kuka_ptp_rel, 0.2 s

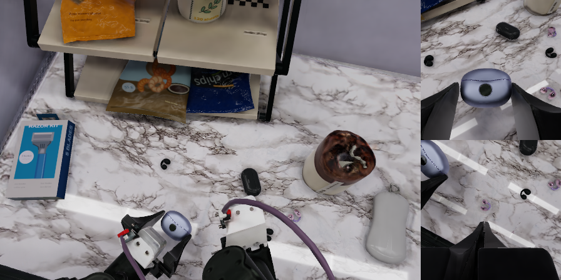R joints 58 78 65 -40 19 20, 212 -42 167, 57 32 -76, 52 -86 3, 0. L joints -58 73 9 53 -31 -7, 240 88 95, 89 -43 -17, -43 -90 2, 63. Camera 156 -5 777, 38 10 -92, 25 -97 0

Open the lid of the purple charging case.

R: PTP_REL {A1 -1.42, A2 -0.04, A3 2.55, A4 -0.99, A5 -6.51, A6 -6.78}
L: PTP_REL {A1 3.93, A2 -7.23, A3 -0.39, A4 -3.35, A5 11.45, A6 2.10}
L: GRIP(22.1)
